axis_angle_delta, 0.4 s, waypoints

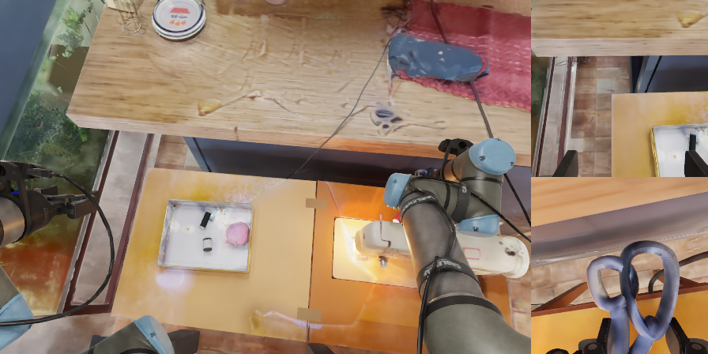R 562 -514 55, 11 -2 -99, -17 -99 0, 47. L 384 320 350, 54 -2 -84, -3 -100 0, 87. Camera 220 -114 985, 34 8 -94, 10 -99 -4

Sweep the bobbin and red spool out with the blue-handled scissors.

right position: 0.9 -0.4 10.0; rotation: 0.04 0.06 -1.00 23.2; gripper: 0.7
left position: 0.0 0.0 0.0; rotation: 0.74 0.68 0.04 0.1; gripper: 8.8
